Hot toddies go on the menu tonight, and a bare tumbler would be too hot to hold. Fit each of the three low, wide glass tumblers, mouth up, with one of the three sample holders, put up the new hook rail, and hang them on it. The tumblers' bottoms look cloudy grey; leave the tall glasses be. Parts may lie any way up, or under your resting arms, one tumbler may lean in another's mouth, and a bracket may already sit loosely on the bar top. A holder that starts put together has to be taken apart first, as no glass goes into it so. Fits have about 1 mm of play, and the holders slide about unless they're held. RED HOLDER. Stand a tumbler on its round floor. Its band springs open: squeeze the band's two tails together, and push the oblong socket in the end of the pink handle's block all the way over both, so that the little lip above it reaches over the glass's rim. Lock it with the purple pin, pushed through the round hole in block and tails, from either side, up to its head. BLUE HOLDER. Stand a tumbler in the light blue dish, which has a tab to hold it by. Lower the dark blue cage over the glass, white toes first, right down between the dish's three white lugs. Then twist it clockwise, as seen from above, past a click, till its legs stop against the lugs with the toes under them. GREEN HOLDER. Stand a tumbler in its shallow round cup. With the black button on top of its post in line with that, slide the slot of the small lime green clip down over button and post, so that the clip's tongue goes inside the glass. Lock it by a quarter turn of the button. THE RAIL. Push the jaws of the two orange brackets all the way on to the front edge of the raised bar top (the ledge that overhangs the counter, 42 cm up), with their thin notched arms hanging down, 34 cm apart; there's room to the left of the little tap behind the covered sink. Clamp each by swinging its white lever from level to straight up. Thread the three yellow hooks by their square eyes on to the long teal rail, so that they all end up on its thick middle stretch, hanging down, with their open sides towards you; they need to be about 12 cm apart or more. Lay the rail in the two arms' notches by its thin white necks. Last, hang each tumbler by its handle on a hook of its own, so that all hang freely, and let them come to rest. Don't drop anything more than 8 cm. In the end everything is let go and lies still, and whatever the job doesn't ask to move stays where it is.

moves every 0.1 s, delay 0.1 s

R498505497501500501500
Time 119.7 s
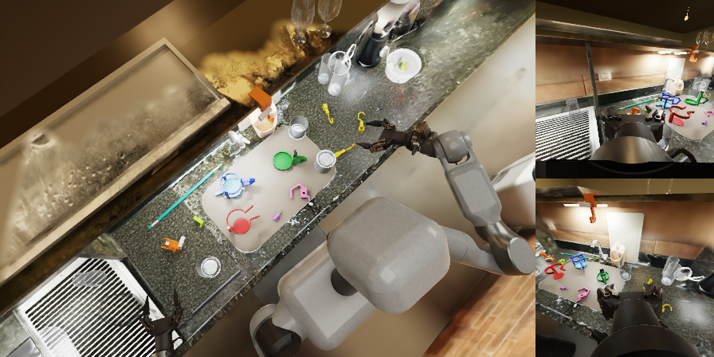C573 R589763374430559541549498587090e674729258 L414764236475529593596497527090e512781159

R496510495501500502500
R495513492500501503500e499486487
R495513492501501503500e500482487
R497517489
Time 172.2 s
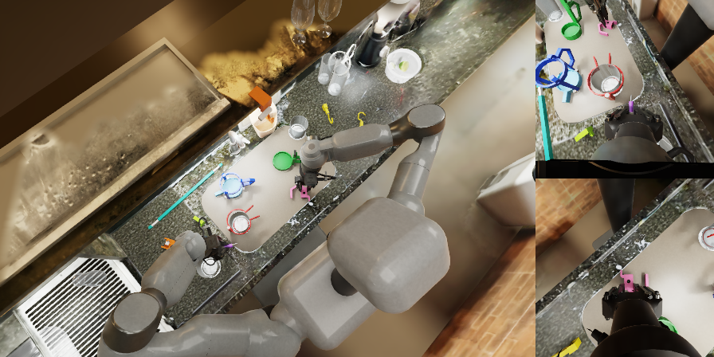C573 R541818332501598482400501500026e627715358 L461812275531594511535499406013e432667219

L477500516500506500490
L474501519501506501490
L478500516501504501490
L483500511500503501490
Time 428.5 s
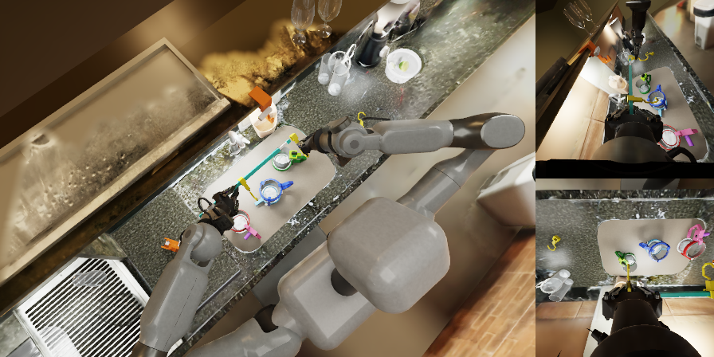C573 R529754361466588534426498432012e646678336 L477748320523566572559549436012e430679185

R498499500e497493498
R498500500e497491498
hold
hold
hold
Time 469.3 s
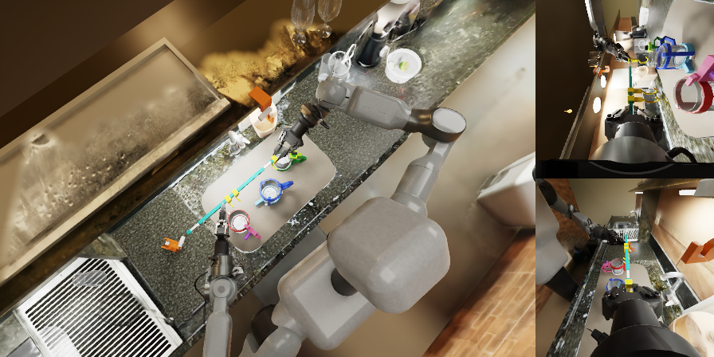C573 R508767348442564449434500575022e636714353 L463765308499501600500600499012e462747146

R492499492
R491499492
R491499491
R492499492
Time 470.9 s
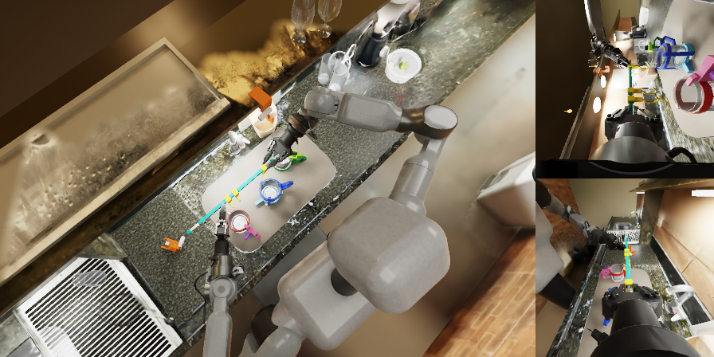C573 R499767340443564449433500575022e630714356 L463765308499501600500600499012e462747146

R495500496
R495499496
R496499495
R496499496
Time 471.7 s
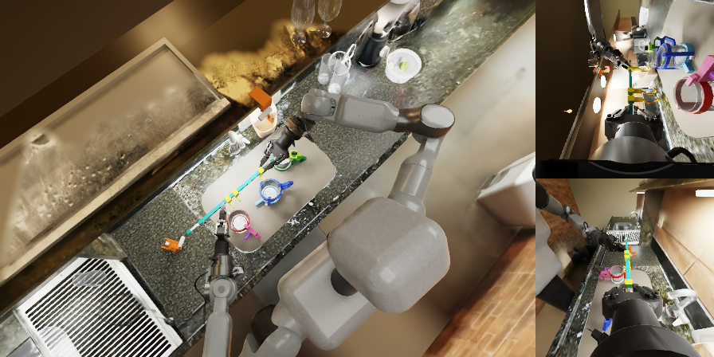C573 R496767338443564449433500575022e629714357 L463765308499501600500600499012e462747146

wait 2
R499499499500499500514
R500499500500499500511
R500499501501500500509
hold
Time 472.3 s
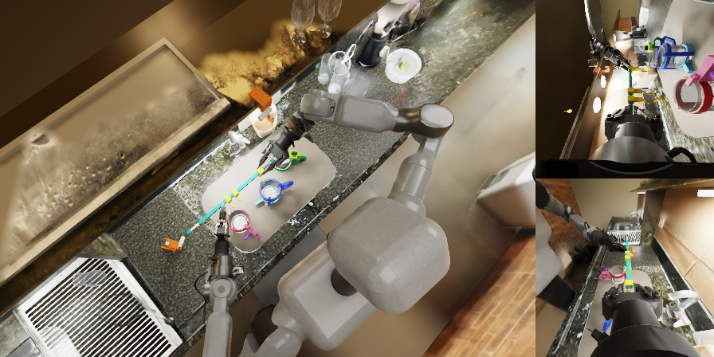C573 R496767337443564449433500574031e628714357 L463765308499501600500600499012e462747146

hold
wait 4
R503497503
R507493506
R508490509
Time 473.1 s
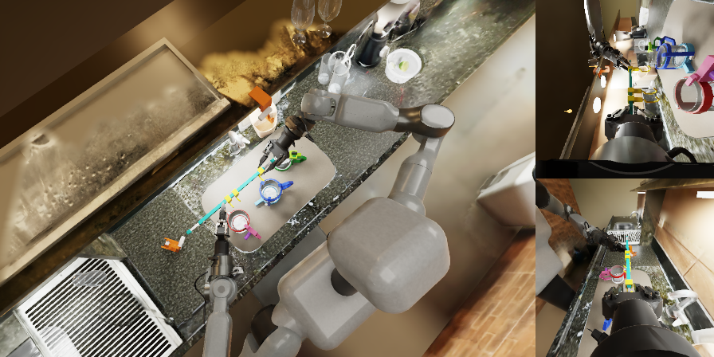C573 R498766338443564449433500574031e629713356 L463765308499501600500600499012e462747146

R508489510
R508490510
R506488507502500504500
R504486505505500507500
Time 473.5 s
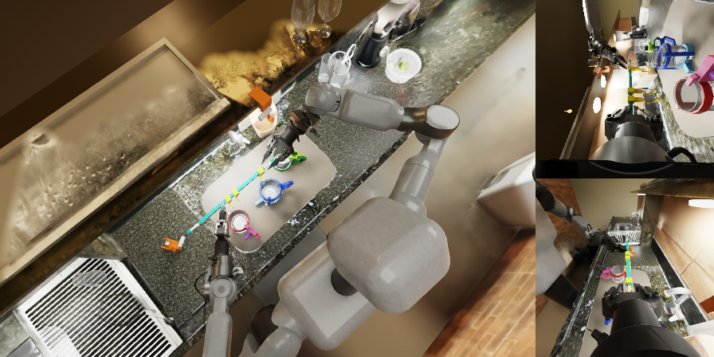C573 R501761341442564449433497574031e632713355 L463765308499501600500600499012e462747146

R504486502507499507500
R504487501506499506500
R501487498507499508500
R499487496509499511500
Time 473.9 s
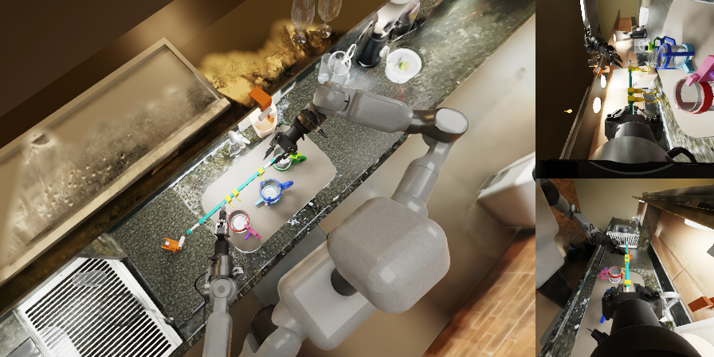C573 R501756342436562455433483572031e638712351 L463765308499501600500600499012e462747146

R500489495508499509500
R501491494509499510500
R499490493512499514500
R500493490512498514500
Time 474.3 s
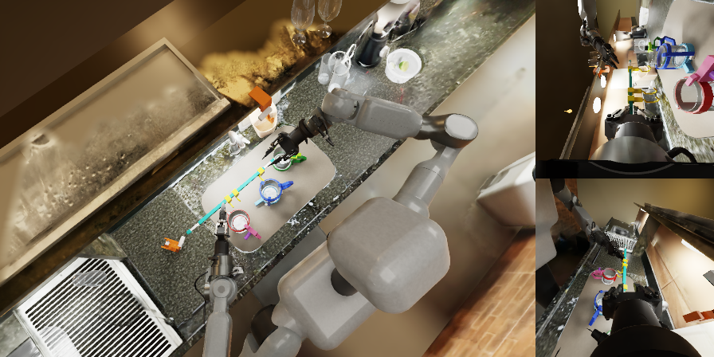C573 R500751340426556463437460567031e645713346 L463765308499501600500600499012e462747146

R501496489512498514500
R500499489512499514500
R501503488511499513500
R501504488511498513500
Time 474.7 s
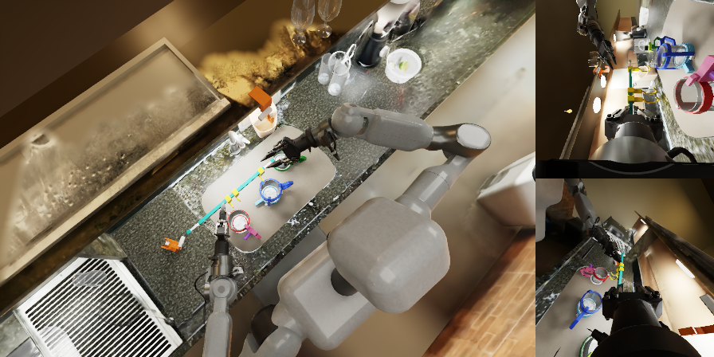C573 R499749337416545471447436555031e653714339 L463765308499501600500600499012e462747146

R501504488511498513500
R501505488511498513500
R500505487511498513500
R500508488511499513500
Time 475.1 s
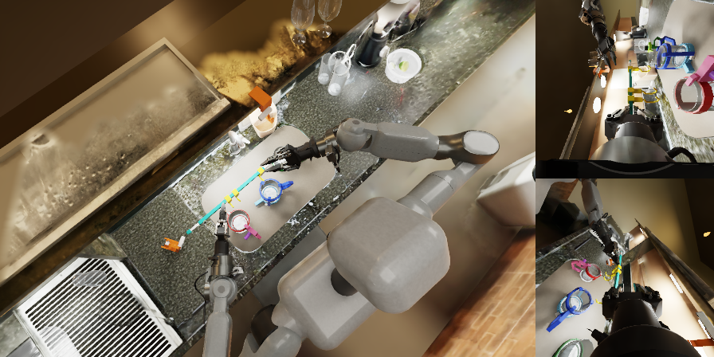C573 R497748334408531477461416539031e657714334 L463765308499501600500600499012e462747146

R501511487511498513500
R501516488509498511500
R501519490507499509500
R500517491506498508500
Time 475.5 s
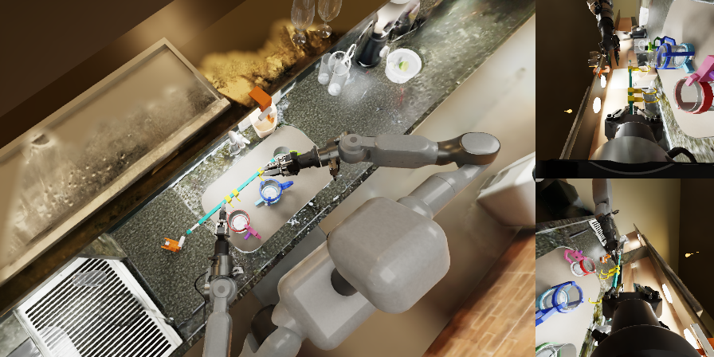C573 R497751331404517479478405523031e658714333 L463765308499501600500600499012e462747146

R500517493504498506500
R500517496504499505500
R500516496503500504500
R500514496502500503500
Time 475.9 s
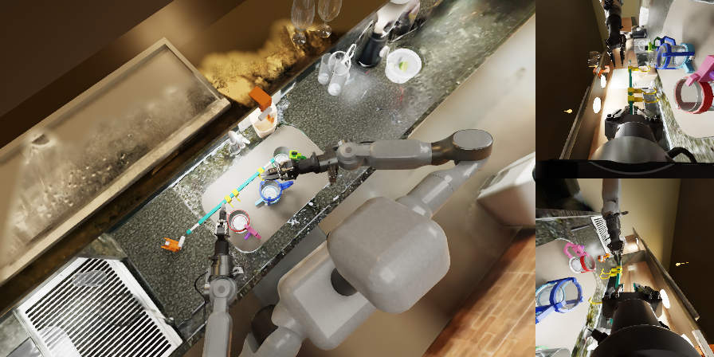C573 R497756329403510479487402515031e656714336 L463765308499501600500600499012e462747146

R500513497503499503500
R500512498503499503500
R500510499
R500509498500500501500
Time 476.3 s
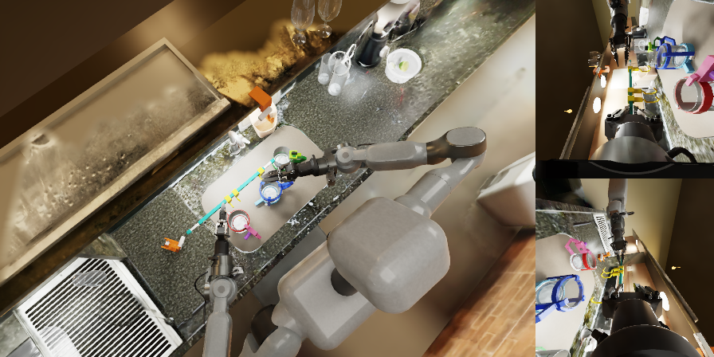C573 R496759328403507478491401511031e654716338 L463765308499501600500600499012e462747146

R500508498501500502500
R500510498502500502500
R500509498502500502500
R500509498501499501500
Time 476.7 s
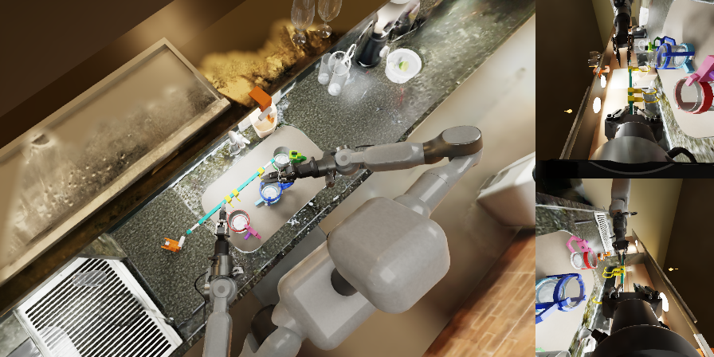C573 R496761328402503479495400508031e653716339 L463765308499501600500600499012e462747146

R500509498501499501500
R500508499501500502500
R501508498501500502500
R501509498501499501500
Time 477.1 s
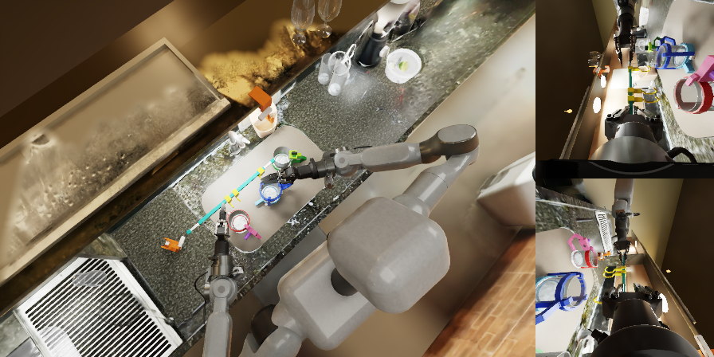C573 R496763327402501478498400505031e651718341 L463765308499501600500600499012e462747146

R500509498501499501500
R500508499501500502500
R500508498501500502500
R500508498
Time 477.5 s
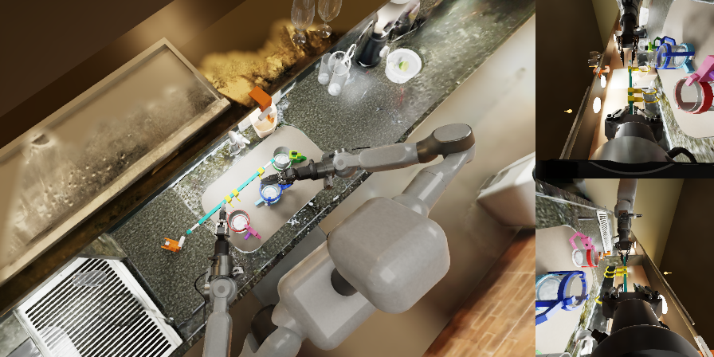C573 R496765327403498478502400502031e649719342 L463765308499501600500600499012e462747146

R500506499
R501504499
R501503499
R501503499
R500503500
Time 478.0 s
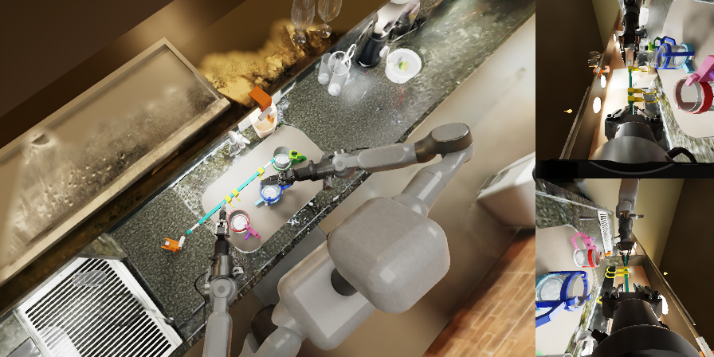C573 R496766327403498478501400503031e649719343 L463765308499501600500600499012e462747146

R500502500
hold
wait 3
R497501499
R494502499501501500500
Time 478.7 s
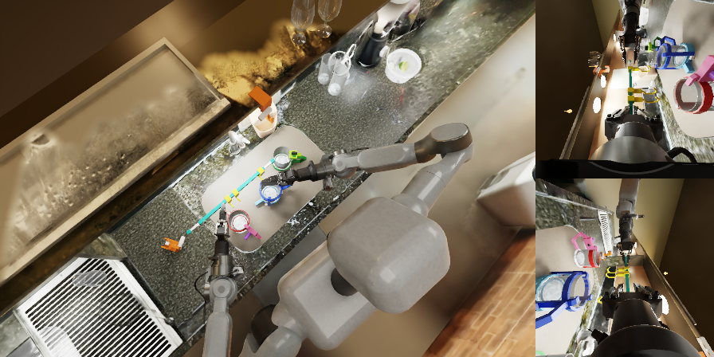C573 R496766327403498478501400503031e648720344 L463765308499501600500600499012e462747146

R490502498
R487501495
R485499495
R485498496
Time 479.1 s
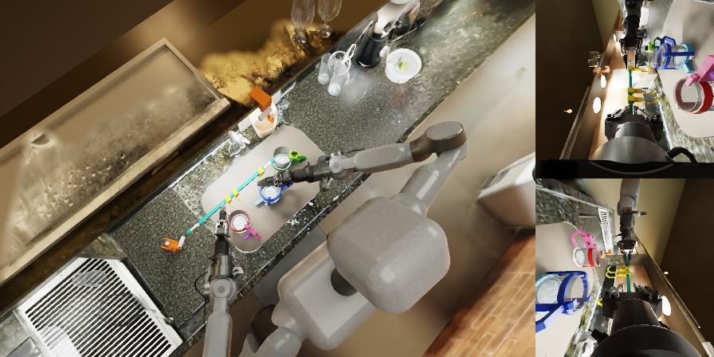C573 R491767326402499479501400502031e645721346 L463765308499501600500600499012e462747146

R485498497
R486498497
R488498497
R489497498
